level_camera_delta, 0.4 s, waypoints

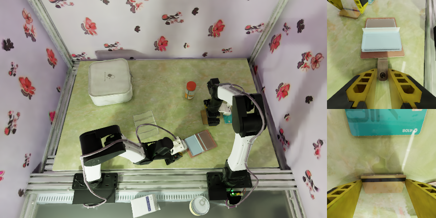R 252 957 508, -4 100 -2, 7 -1 -100, 87. L 81 959 310, 71 65 27, 36 0 -93, 20. Camera 972, 0 87 50, 100 0 0

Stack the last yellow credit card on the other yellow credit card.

R499495501501500500506 L500500500500500499495
